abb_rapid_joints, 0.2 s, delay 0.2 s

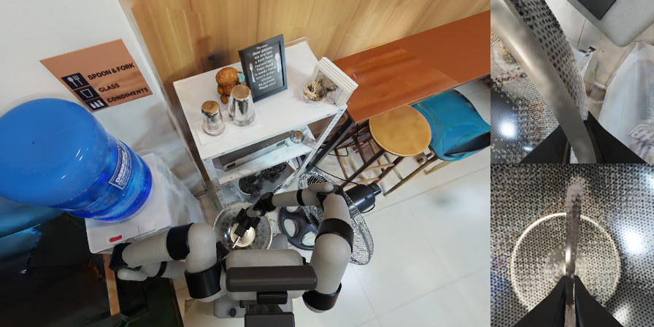R joints -48 17 -105 -82 -7 -5 -41, 176 49 -543, -44 28 -85, 52 85 1, 7. L joints -19 69 -110 -116 -77 43 -16, 94 155 -544, 35 -20 -91, -53 76 -37, 11. Camera 36 56 680, 36 -2 -93, -3 -100 1
T_ROB_R: MoveAbsJ [-48.3,16.8,-104.8,-81.7,-7.4,-4.6,-41.3], vmax, fine, tool0;
T_ROB_R: g_MoveTo 6.8;
T_ROB_L: MoveAbsJ [-19.3,69.2,-109.7,-115.5,-77.3,42.8,-16.1], vmax, fine, tool0;
T_ROB_L: g_MoveTo 11.1;

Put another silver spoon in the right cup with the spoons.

T_ROB_R: MoveAbsJ [-60.7,22.5,-107.5,-98.1,-5.9,4.7,-40.2], vmax, fine, tool0;
T_ROB_R: g_MoveTo 0.0;
T_ROB_L: g_MoveTo 0.0;
